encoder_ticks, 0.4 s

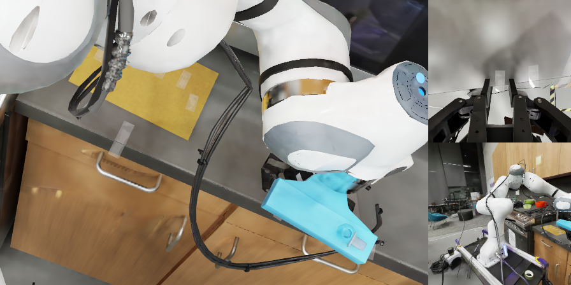R joints 21 49 -74 -132 66 125 -64, 284 -408 164, 0 1 -100, -57 -82 -1, 30. Camera 3 2 1008, 39 -33 -86, -13 -95 30
2282,2608,1203,542,2803,3468,1316,30

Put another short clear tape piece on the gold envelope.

2275,2615,1218,544,2813,3479,1310,0
